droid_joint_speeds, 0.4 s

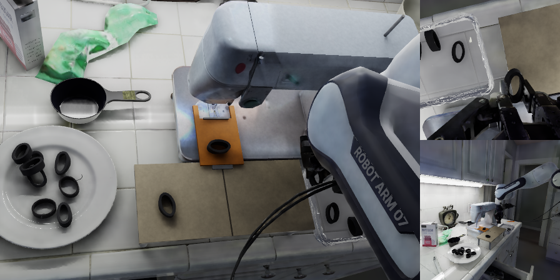R joints 1 32 -18 -88 9 117 -6, 673 -164 123, -1 -1 -100, 19 98 -1, 21. Camera 457 198 709, 41 -27 -87, -12 -96 25

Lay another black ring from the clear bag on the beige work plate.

[0.13, -0.03, 0.04, -0.17, -0.03, 0.15, 0.12, 1.00]
